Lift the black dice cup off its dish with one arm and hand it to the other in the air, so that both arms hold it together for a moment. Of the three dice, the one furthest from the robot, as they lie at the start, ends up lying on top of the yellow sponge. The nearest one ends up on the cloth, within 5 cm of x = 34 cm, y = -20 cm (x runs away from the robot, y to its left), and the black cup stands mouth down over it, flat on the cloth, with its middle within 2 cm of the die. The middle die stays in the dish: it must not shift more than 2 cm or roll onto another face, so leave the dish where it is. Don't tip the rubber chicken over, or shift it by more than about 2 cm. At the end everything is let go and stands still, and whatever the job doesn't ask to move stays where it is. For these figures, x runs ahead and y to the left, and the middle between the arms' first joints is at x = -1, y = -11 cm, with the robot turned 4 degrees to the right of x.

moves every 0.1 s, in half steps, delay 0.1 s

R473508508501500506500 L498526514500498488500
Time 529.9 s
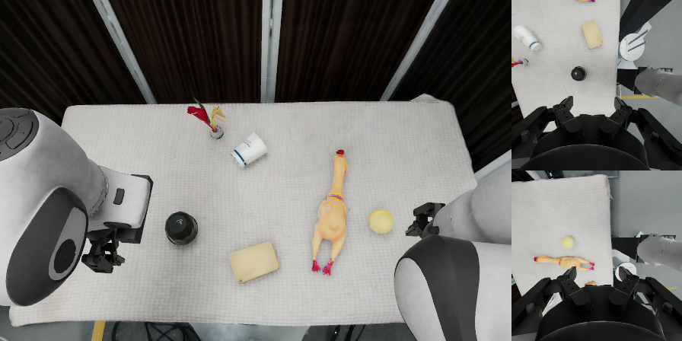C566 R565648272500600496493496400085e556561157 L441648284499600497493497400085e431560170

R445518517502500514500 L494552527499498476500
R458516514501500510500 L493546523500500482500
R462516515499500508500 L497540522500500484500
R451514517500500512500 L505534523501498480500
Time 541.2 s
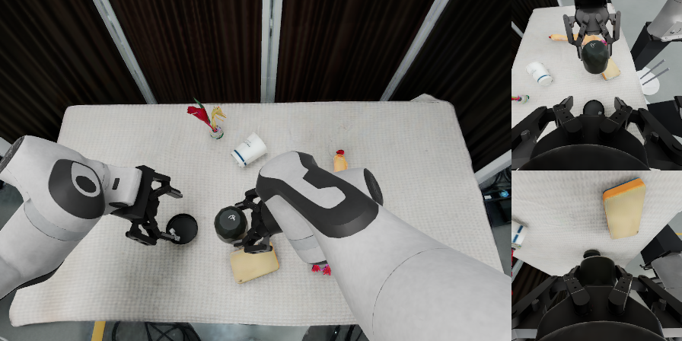C566 R487687297430571499502500400069e548558218 L455681302554584496486503401085e430554213

R575500480500490500490 L487542508505510521500
R550498487 L493528505502506514500
R542498486498494500490 L493524505504506515500
R549500483498492500490 L489530505505510519500
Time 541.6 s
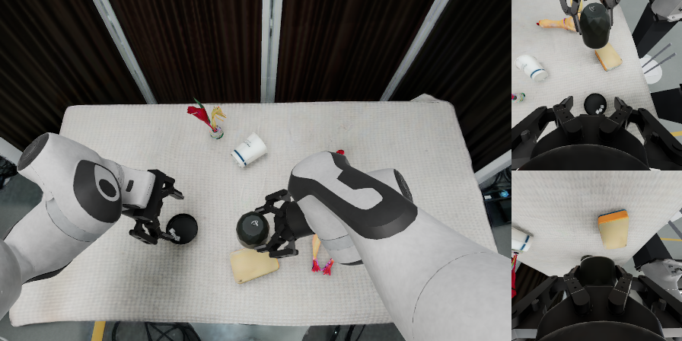C566 R498687295430571496506500400069e552557216 L453687303545589495481504402085e432554217

R573500480498492500490 L491542507505510523500
R552496487 L497528504502506514500
R543498484500494500490 L497524506504506513495
R549502481500490500490 L493528505506510517495
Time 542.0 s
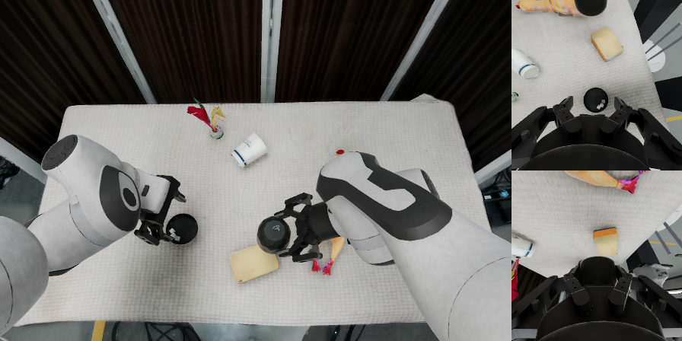C566 R509687292430571493511500401069e555556215 L452693304533594495474504403084e434555221

R576502478500490500490 L495542503505512523500
R552498487 L500530502502506514500
R542498486498494500490 L499524504504506515500
R549502481498492500490 L497528504506510517500
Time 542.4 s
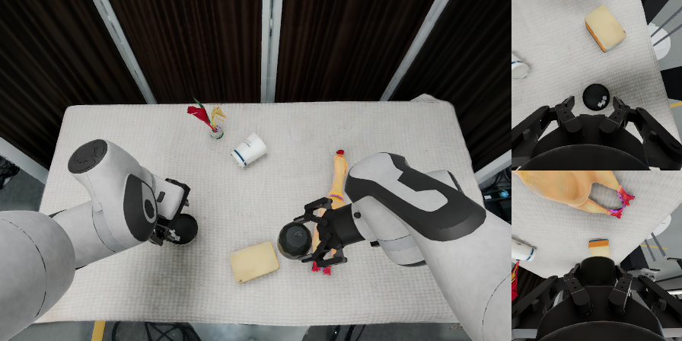C566 R521688289431571489517500401069e558556215 L451699304521598496467503406080e437556226

R575502480498492502490 L502542502505510523500
R552500487500494502490 L502530502502506514500
R542500486500492500490 L499522504504506513500
R547502484498490498490 L499524504506508515500
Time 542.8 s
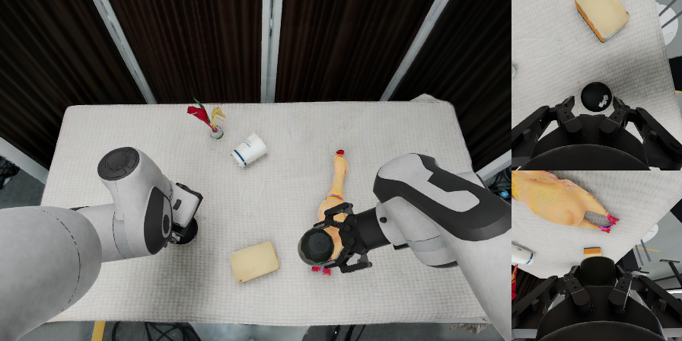C566 R532688286431571486521501402069e560556215 L452705305510599497461501408080e440558230

R573502480498492500490 L504538501505510521500
R552500487 L504528501502506514500
R544502488498494500490 L497508504
R544504486498490500490 L494496503
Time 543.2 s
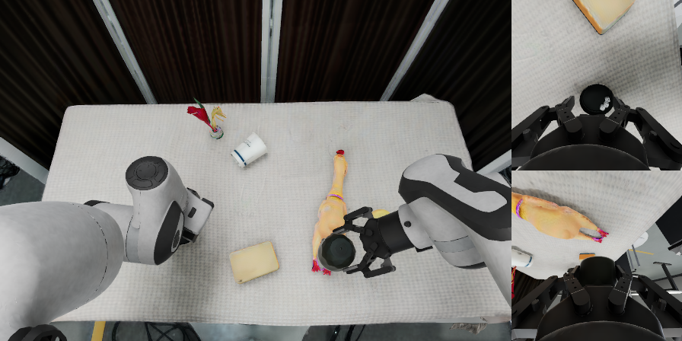C566 R544689283432571482526500403069e563557216 L453711305500600500457500410080e443559234

R558502486498492500490
R550500487500494502490
R524498489
R517500492
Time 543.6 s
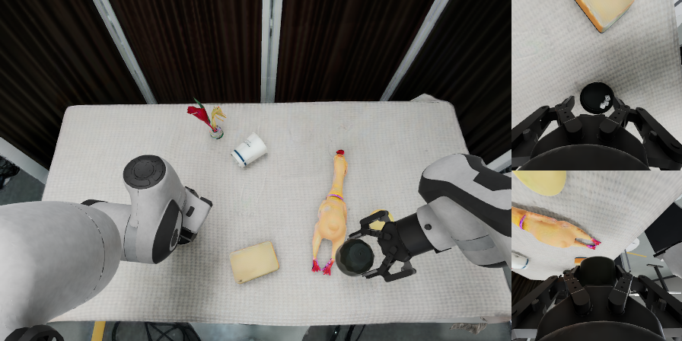C566 R553689281432571480529501404069e565557217 L452710305500600500457499410080e443559234

R521502493498496500490
R525500491
R519500495
R515500494
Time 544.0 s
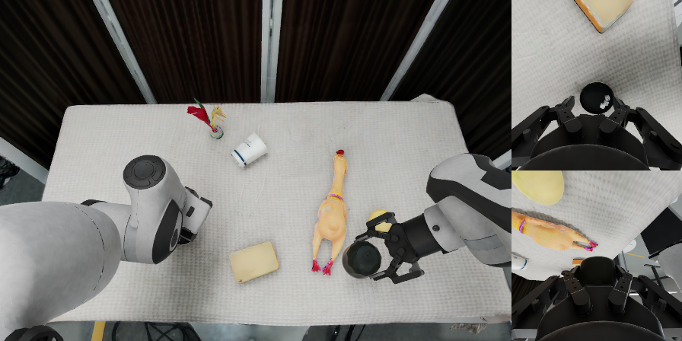C566 R557689280433571478531500405069e565558218 L452710305500600500457499410080e443559234

R515500494500496500490
R515500494
R515498494
R509500493
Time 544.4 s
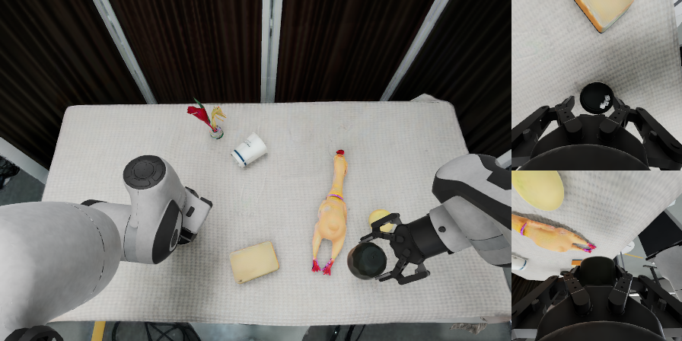C566 R560690279433571478532501405069e566558218 L452710305500600500457500410080e443559234

R505500497
hold
hold
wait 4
L501508504500492500486
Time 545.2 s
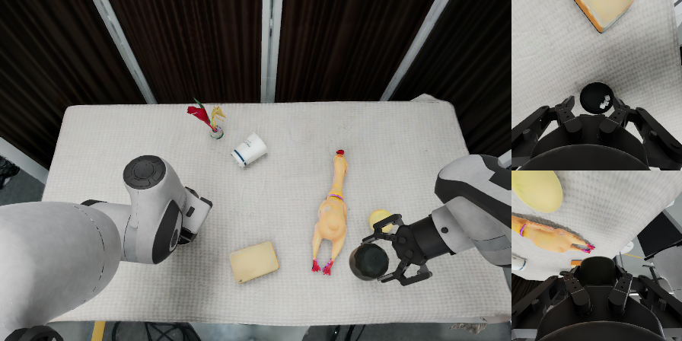C566 R560690279433571477533500405069e566558219 L452710305500600500457500410080e443559234

L501518508500484500486
L501522506500490500490
L503520505
L502514502
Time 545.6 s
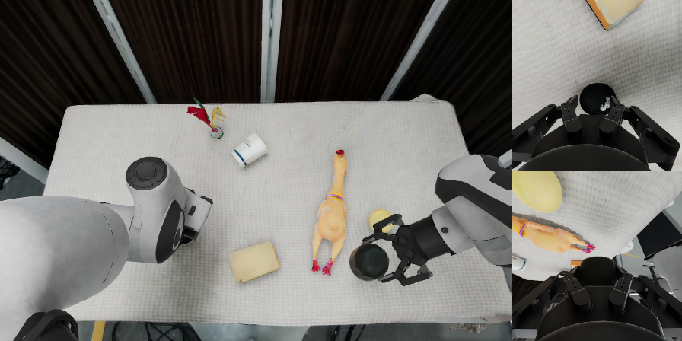C566 R560690279433571477533500405069e566558219 L452713305499600500463500407066e444561237

L499514504
L499514504
L502508502
L501502504
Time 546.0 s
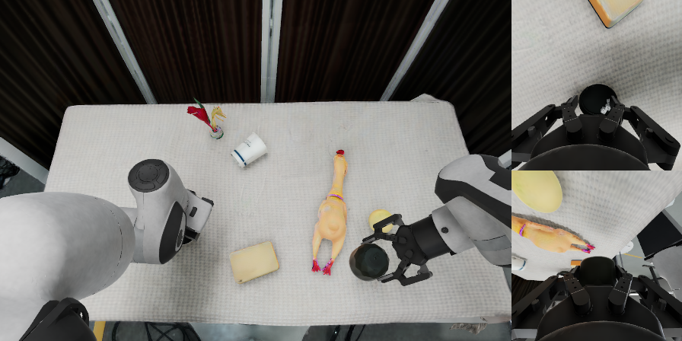C566 R560690279433571477533500405069e566558219 L453715306500600500463500407066e445562239

L503502508
L503502510500500500492
L503500510500500500492
L503500508500500500487
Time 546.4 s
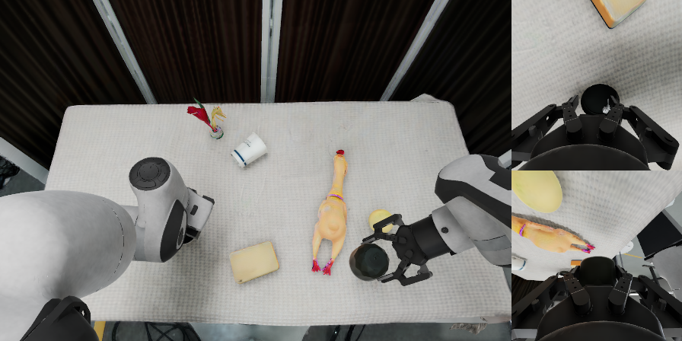C566 R560690279433571477533500405069e566558219 L453715307500600500462500407058e445562239

L503500508500500500493
L501500504498498500487
L500502500498498500493
L500492498498500500495
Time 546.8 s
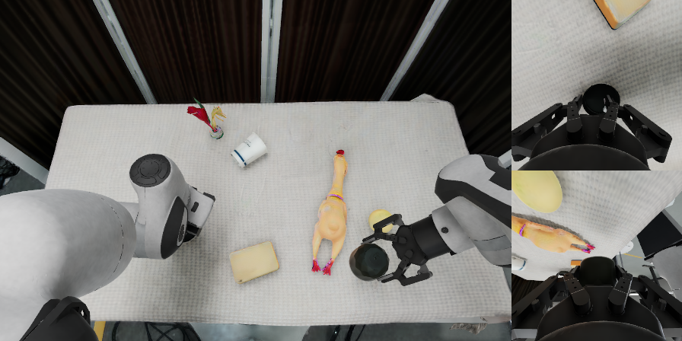C566 R560690279433571477533500405069e566558219 L454714308500600501463501407046e445562239

L498482498
L495478493
L490482486
L488496484500486500479
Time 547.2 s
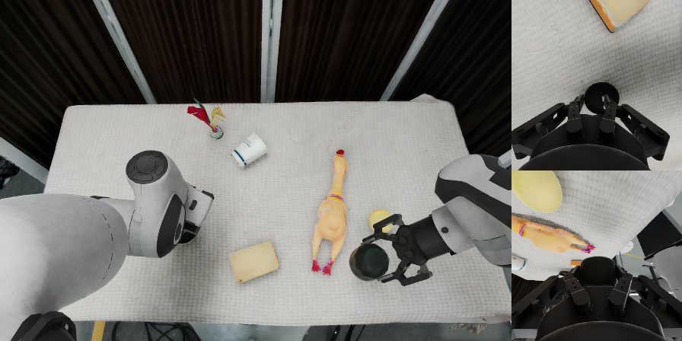C566 R560690279433571477533500405069e566558219 L453711307500600500462500407043e444560236

L492502487500472500479
L493504491500468500482
L495504489500470500491
L493502489500470500500
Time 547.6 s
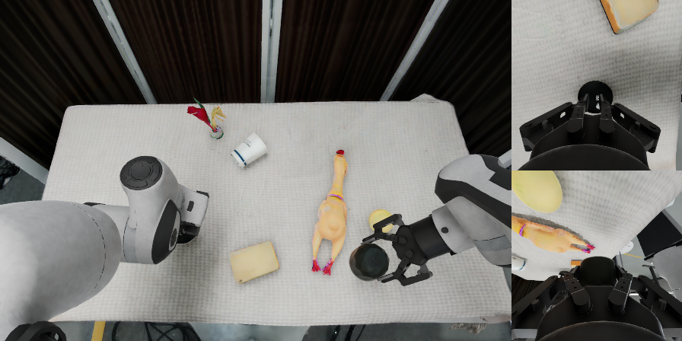C566 R560690279433571477533500405069e566558219 L451711305500600500483500401022e443559234

L493502489500470500500
L497500495500482500500
hold
hold
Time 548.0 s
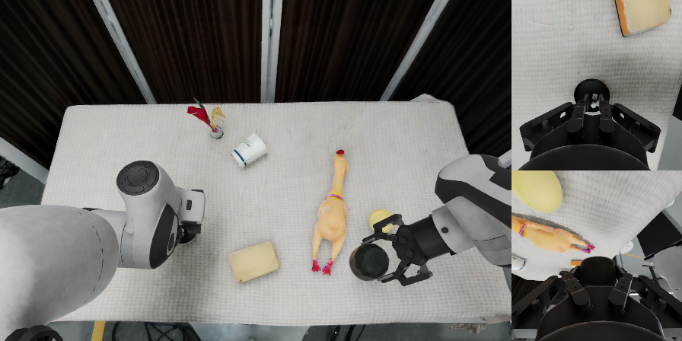C566 R560690279433571477533500405069e566558219 L450711303500600500497500400022e443559234

hold
L500506500
L500512498
L500516498
L500518498
L500516500
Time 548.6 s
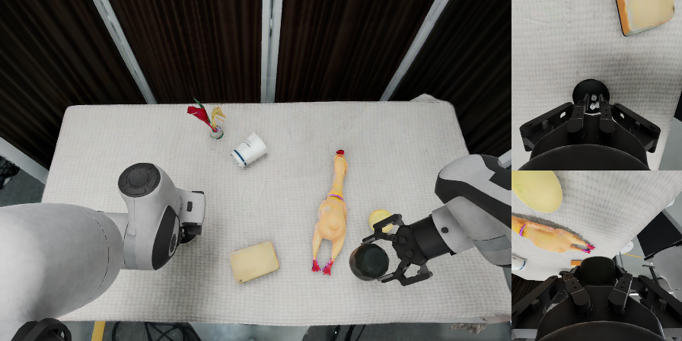C566 R560690279433571477533500405069e566558219 L450714303500600500497500400022e444560235

L500512502
L500506502500500500478
L500502502500500500478
L500502502500500500482
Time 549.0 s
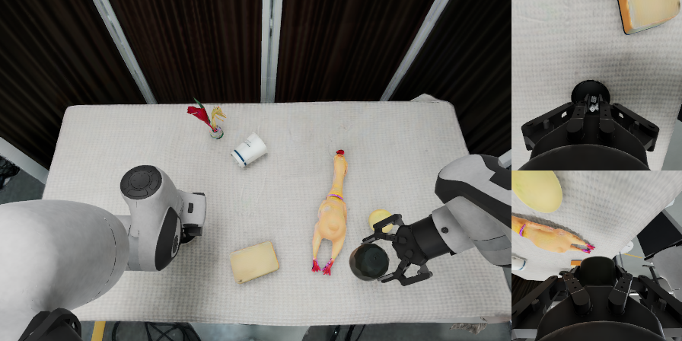C566 R560690279433571477533500405069e566558219 L450715303500600500497500400014e444561237

L500502502500500500490
L500502502500500500490
L500502500498500500490
L500472500
L500442500
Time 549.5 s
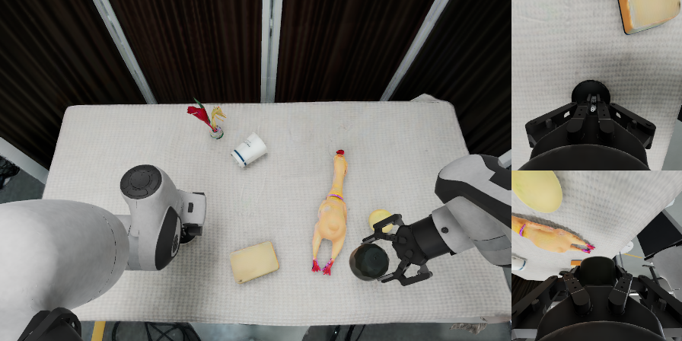C566 R560690279433571477533500405069e566558219 L450715303500600500497500400010e444560235

L530418488
L559422470
L576462464
L569492469
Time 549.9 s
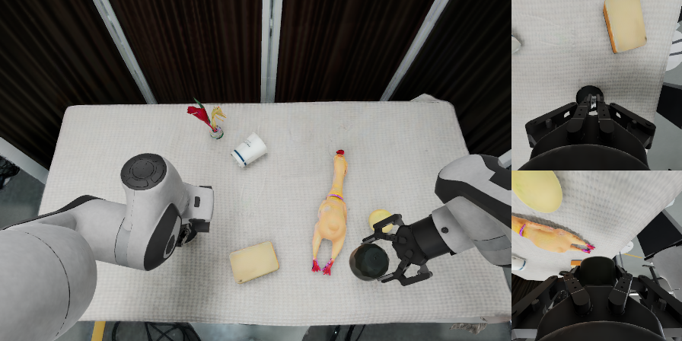C566 R560690279433571477533500405069e566558219 L461699299500600500497500400010e439555223

L560506472
L543502482
L545498482
L551498479
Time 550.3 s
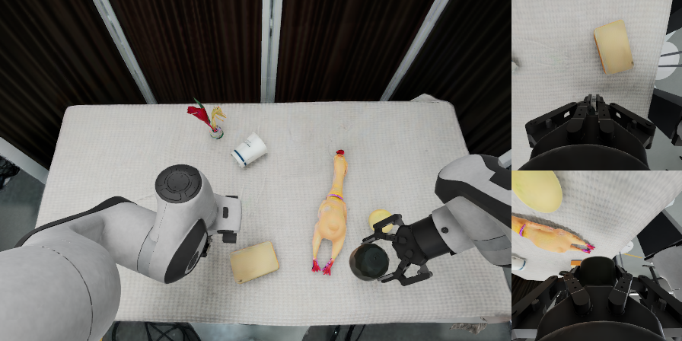C566 R560690279433571477533500405069e566558219 L470700295500600499497499400010e441555221

L571498471
L551498479
L543500484
L549500481
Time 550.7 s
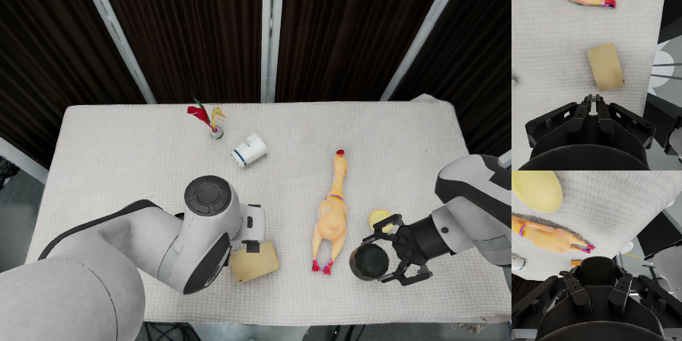C566 R560690279433571477533500405069e566558219 L482700290500600500497500400010e443555220

L573500472
L549500481
L543500484
L549498481
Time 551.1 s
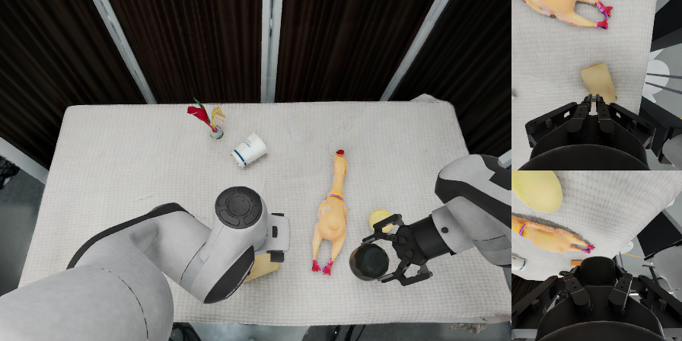C566 R560690279433571477533500405069e566558219 L493700286500600500497500400010e446556220

L573498470
L549500481
L540502485
L549502483
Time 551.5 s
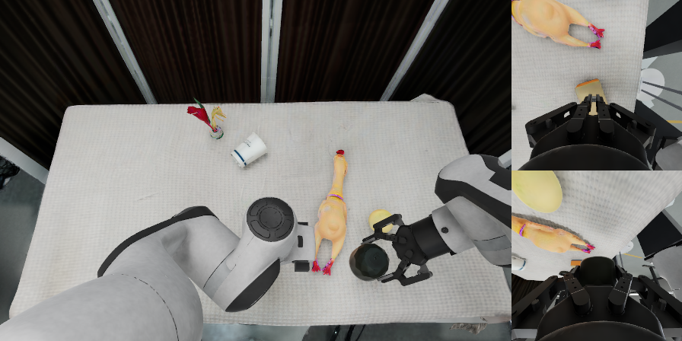C566 R560690279433571477533500405069e566558219 L504700282500600500497500400010e450556221

L573502470
L549502479
L532520488
L529534492
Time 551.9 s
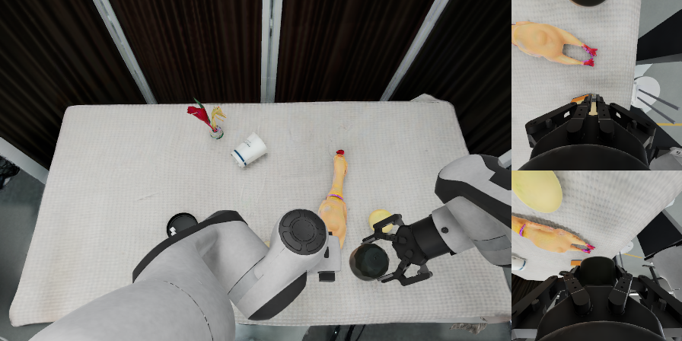C566 R560690279433571477533500405069e566558219 L515701277500600499497499400010e454558222

L542542486
L536532487
L515512496
L504512503
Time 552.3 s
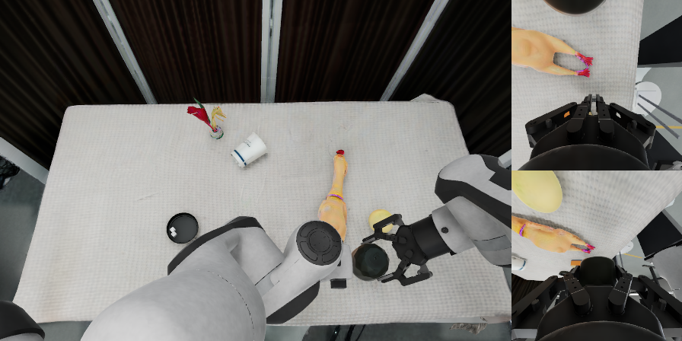C566 R560690279433571477533500405069e566558219 L522709274500600499497499400010e461561227

L502520502
L502524500
L502520500
L502512502
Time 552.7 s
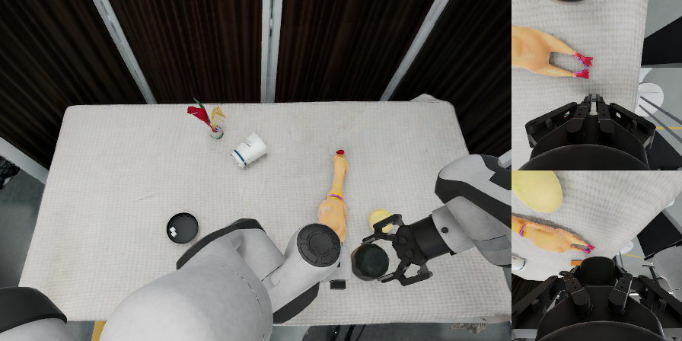C566 R560690279433571477533500405069e566558219 L522713274500600499497499400010e464563229

L502512502
L502514500
L500514500
L500508500
